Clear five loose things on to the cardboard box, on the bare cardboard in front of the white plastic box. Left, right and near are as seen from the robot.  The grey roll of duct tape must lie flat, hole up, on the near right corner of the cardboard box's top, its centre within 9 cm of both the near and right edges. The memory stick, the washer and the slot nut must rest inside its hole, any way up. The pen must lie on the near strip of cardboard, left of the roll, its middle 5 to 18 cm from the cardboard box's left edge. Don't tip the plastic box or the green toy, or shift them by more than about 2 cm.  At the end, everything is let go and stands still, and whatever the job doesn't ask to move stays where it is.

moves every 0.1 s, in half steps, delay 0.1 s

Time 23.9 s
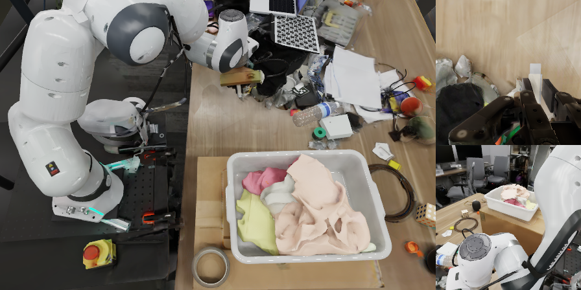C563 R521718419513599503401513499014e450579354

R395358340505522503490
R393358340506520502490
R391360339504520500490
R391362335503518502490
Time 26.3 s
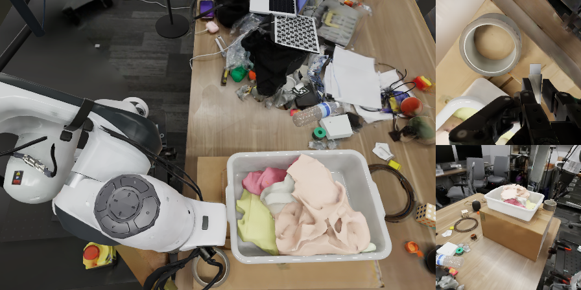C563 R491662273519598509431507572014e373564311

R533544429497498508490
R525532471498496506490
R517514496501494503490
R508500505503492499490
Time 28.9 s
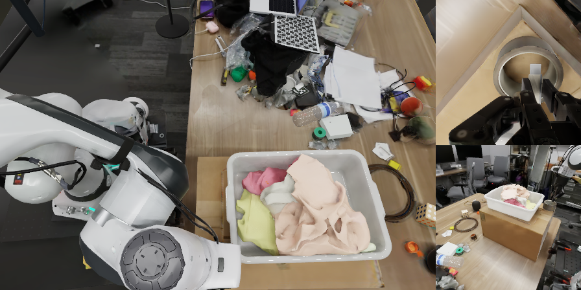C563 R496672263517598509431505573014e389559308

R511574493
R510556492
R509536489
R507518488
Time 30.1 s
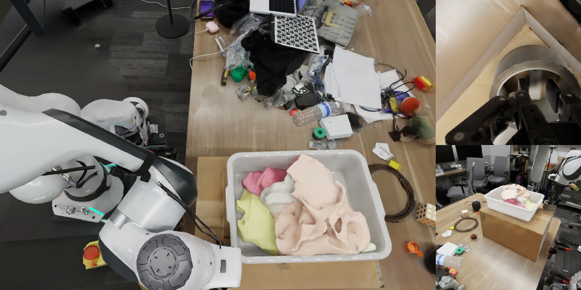C563 R497682262516598508431505573022e397558307

hold
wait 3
R496468502
R496436502
R490402515501502503500
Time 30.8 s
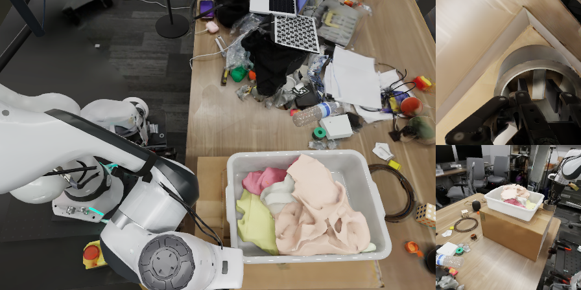C563 R497681261516598508431505572022e397558307

R483378527500506504500
R462402575495516511500
R445436617494526517500
R436472651490534524500
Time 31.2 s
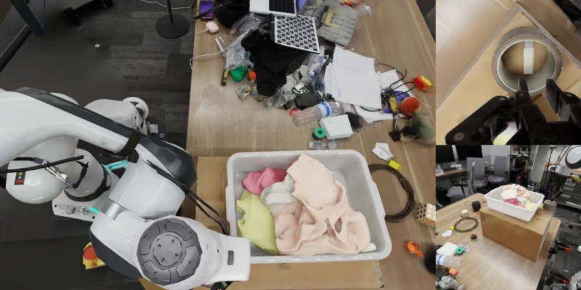C563 R497668267513599509433502574022e389559309

R432496665488538526500
R433508663485540528500
R436512658485540528500
R442512660487542528500
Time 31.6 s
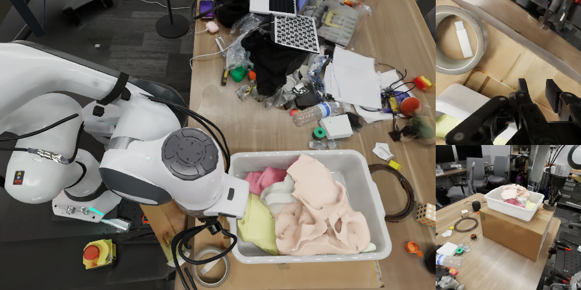C563 R491666293501600504446497584022e381561314

R449512664488542526500
R453512664487542528511
R456514664487542528511
R457518662488542530509
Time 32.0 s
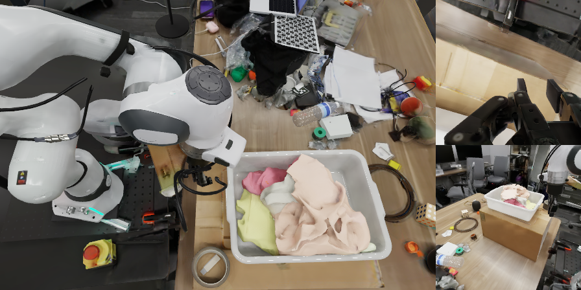C563 R484668322487599501465494593034e382560318

R461520660487542532500
R460532654488542535500
R456544652487544536500
R448568640485544538500
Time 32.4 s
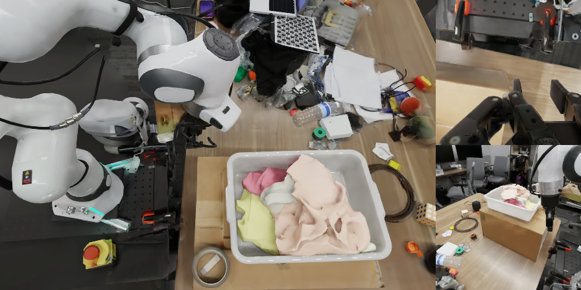C563 R478672347474597502484493598034e391558321

R440586630485544538500
R431608610485544538500
R428624596485542535500
R426638581485540531500
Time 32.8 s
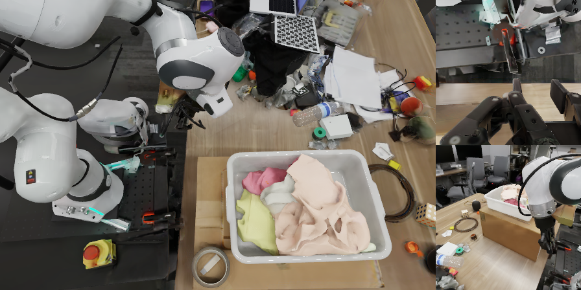C563 R470683364460591505502496600034e405557325

R423646570486536529500
R427658549489528521500
R430666532490520515500
R451622514492512509500
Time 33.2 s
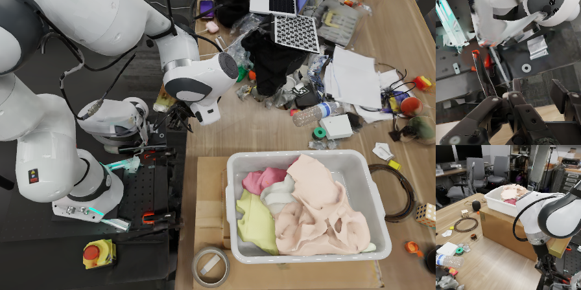C563 R460704375450586509517500599034e423559331

R466572505491508506500
R482528503493506503500
R492502505494506501500
R497492505496506500500
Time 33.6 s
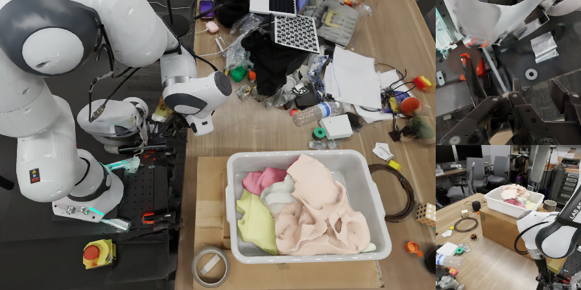C563 R455717376447584508519503598034e435563335

R495492504496504500500
R493494500
R494494498
R496494495
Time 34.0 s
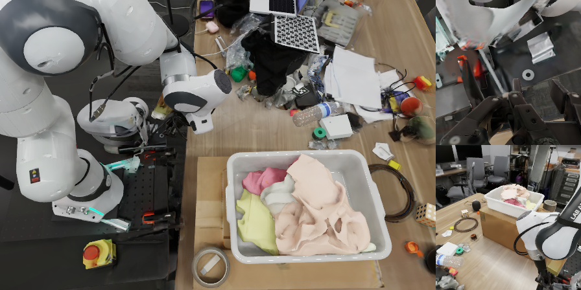C563 R455716377447585508521504598034e435563336

R497496493
R496496491
R496498491
R495498492
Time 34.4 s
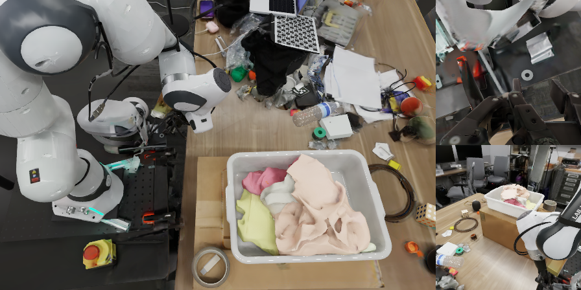C563 R455716377448585508522505598034e435563335

R496500495
hold
hold
hold
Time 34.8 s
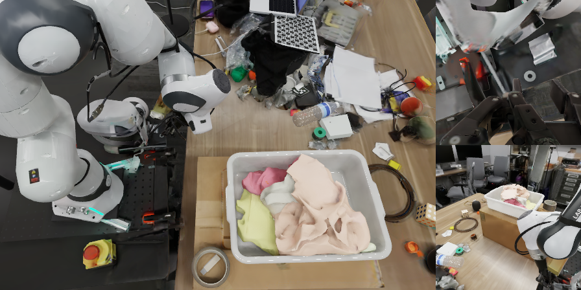C563 R455716376447585507522505597034e434563335

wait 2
R489516503
R475534506
R464550508
R459564512
R467568515
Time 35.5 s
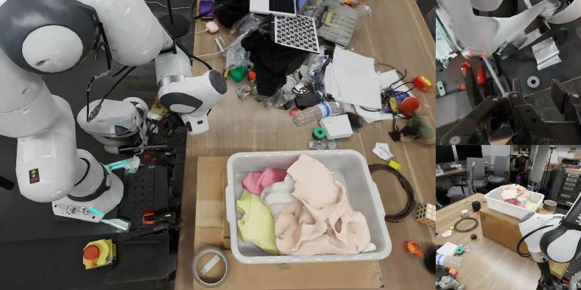C563 R451718376447585506521506598034e435563336

R477566514
R489556514
R496548514
R499536513
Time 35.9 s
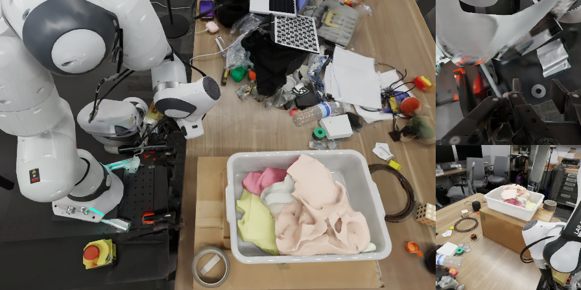C563 R447725376447584506521506598034e440566338

R502528515
R504522517
R505518518
R505516518
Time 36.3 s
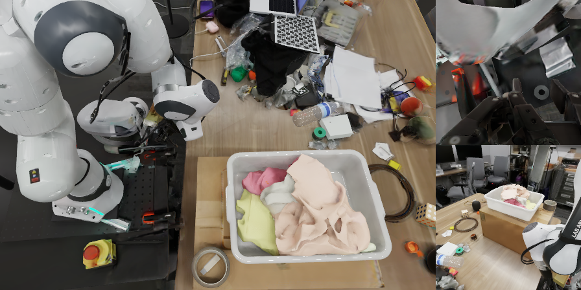C563 R447727376447584506521506598034e442567339

R505516518
R503516514503502499467
R503512507503502499467
R503508502502500501469
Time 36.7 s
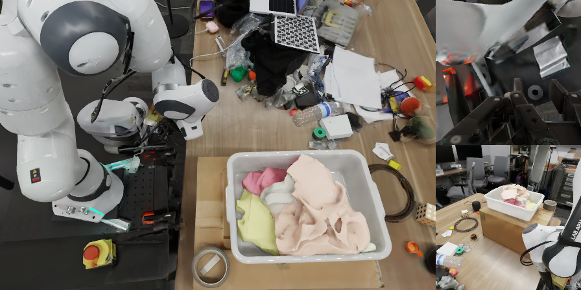C563 R447728378447585507521505598026e443568340

R504504498500500500480
R505502496500500500484
R503502495500500500484
R503502495500500500484
R503502495
R503502495
R503502495
R503502495
R503502495
R503502495
R503502495
R503502495
R503502495
R503502495
R516470493
R529440492
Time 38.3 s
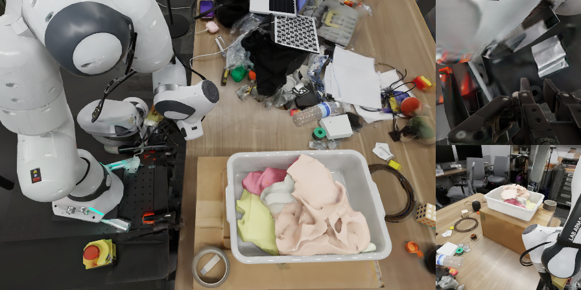C563 R447729378447585508521504598017e443568340

R545398486499498497490
R554362477499496494490
R565332461497492486490
R568318444496490481490
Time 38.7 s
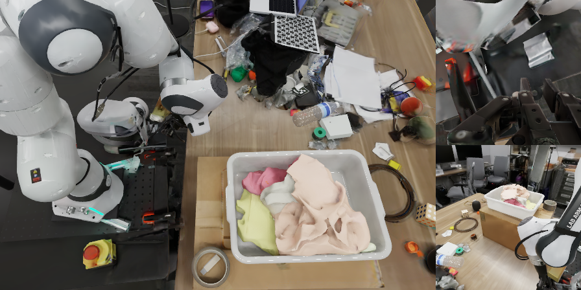C563 R454719379447584510521502598017e437564337

R568312429493488477490
R565312423493486474490
R564318410492486471490
R563326400492484471490
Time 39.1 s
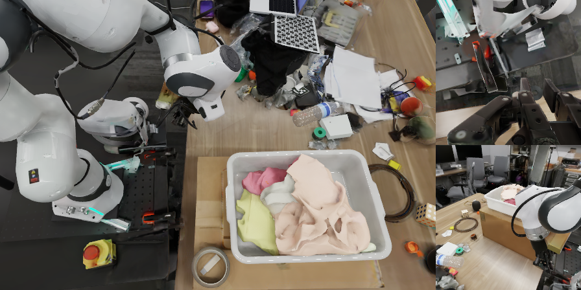C563 R468691372457590507513499599017e414557328

R557346375493484470490
R554366354493482470490
R542400328492482471490
R531426312492484471490
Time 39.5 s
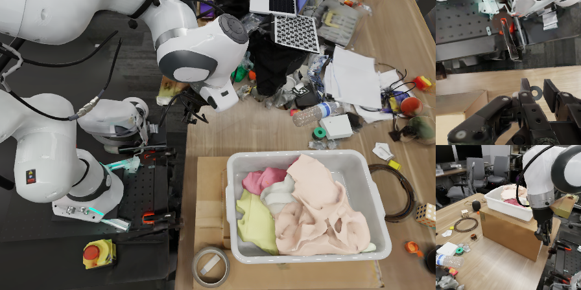C563 R478672359470595504505498600017e398557322

R517456300493484474490
R506476296493484474490
R500488297493484474490
R503494301494484472490
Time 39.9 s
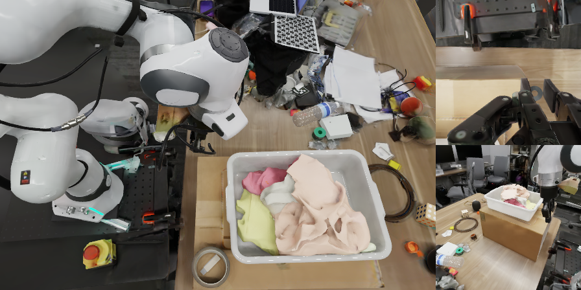C563 R485665331482598501496498600017e386559319

R503494303494484472490
R505494305494484472490
R506486307494484472490
R506480310494484472490
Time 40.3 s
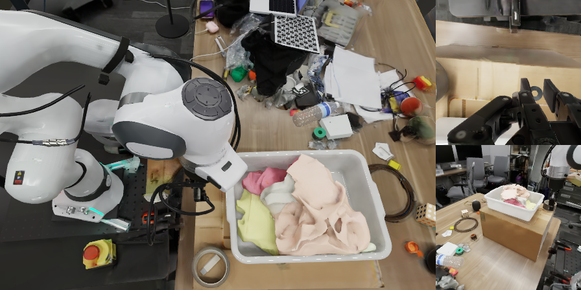C563 R489664302495600500488499599017e380561318

R507462316494484472490
R509446321493484474490
R525452343492486479490
R540468362493488484490
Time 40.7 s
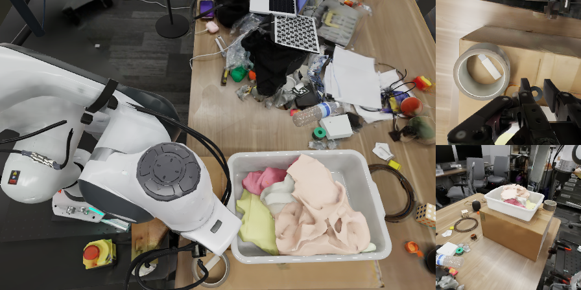C563 R491660276510600501481501598017e379561316

R531486409493492493490
R521498445493494500490
R513500475493496503490
R508496491
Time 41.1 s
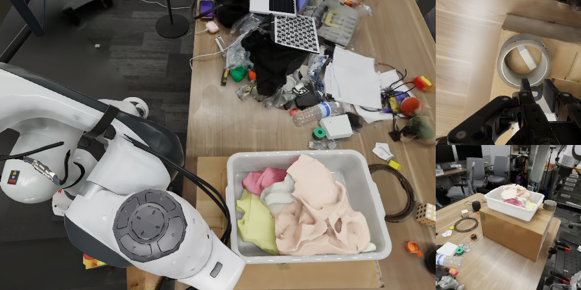C563 R495658263515599500477503597017e382560314

R503492495
R500490496
R499492497
R497494498
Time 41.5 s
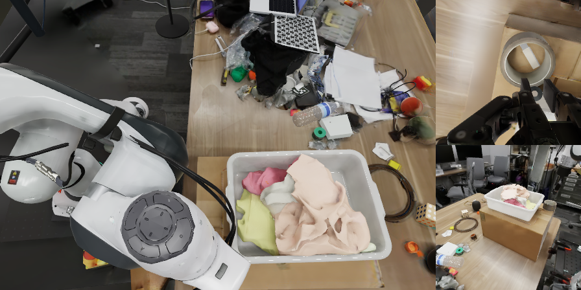C563 R496657262515599499477504597017e384560314

R496496500
R496498500
R496498500
R494498498
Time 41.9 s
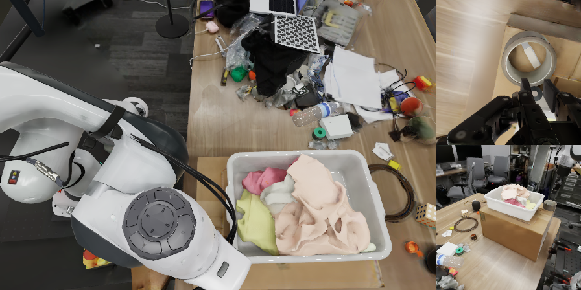C563 R496657262515599498476505597017e384560314

R494498498
R494500498
R494500501
R496502502
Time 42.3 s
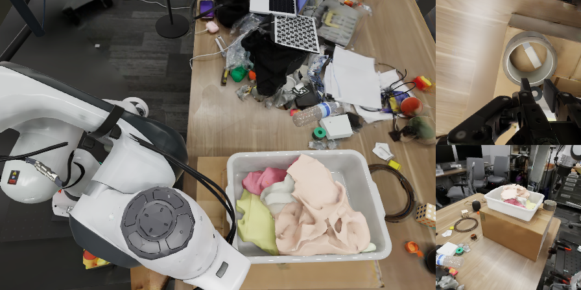C563 R496657261515599498476506597017e384560314

R496502502
R495504504
R496504502
R498502503
hold
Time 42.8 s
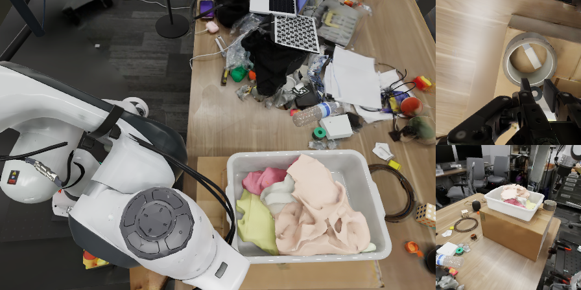C563 R496657261515599498476505597017e384560314

hold
R501522503
R502546501
R506566499
R510580495
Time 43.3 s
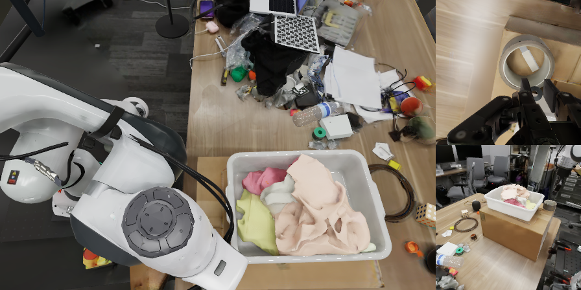C563 R495659263514599499476505597017e384560314

R511586490
R513586487
R514580485
R516572486
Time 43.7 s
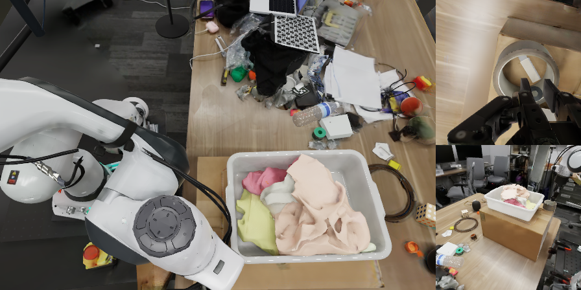C563 R495670263514599498476505597017e389558313

R518568490
R520566491
R519548493
R518532495
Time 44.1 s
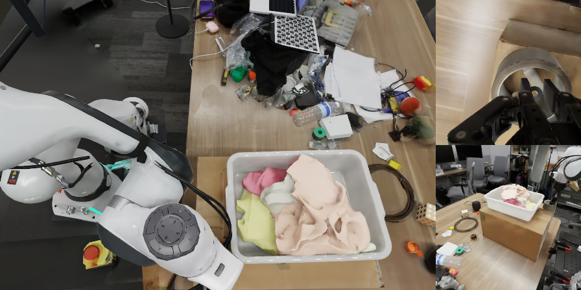C563 R495679262513599497477506597017e396557312

R516516493
R516508493
R515506495503498495514
R517506496503498495509
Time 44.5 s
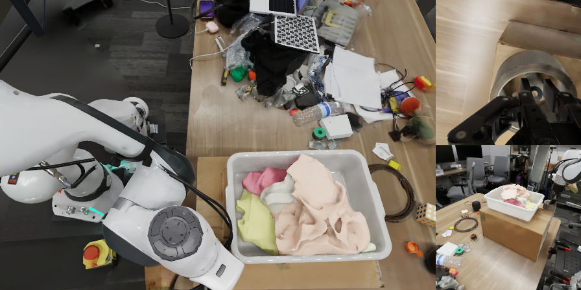C563 R495682262513599497478506597017e398557312

R512506496502498497509
R509504496
R508502495
R505500496
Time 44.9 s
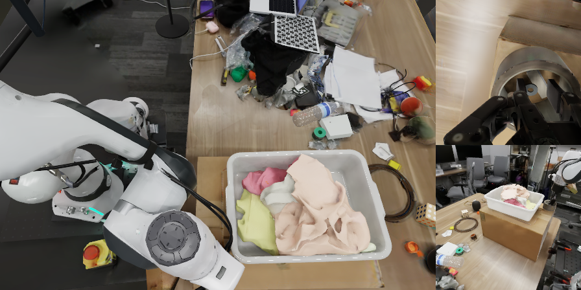C563 R497683262515599498477505597025e399557311

R505498496
hold
hold
hold
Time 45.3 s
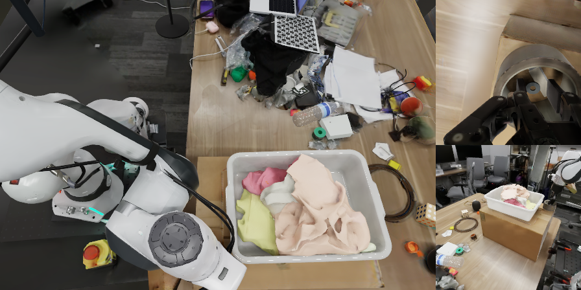C563 R498683261515599498477505597025e400557311

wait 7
R496466502
R494432501
R484398511502506504500
R472374522503512507500
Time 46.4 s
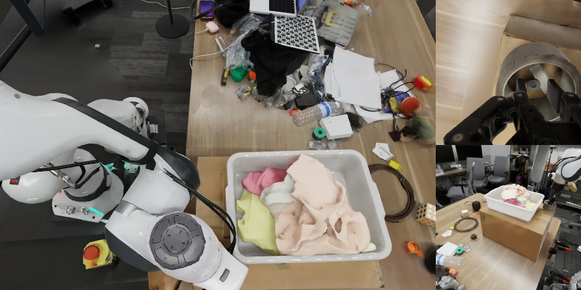C563 R498679261514599499477504597025e398557311

R440396547508530517500
R411428567513544525500
R391460580515554533500
R386478587517560537500
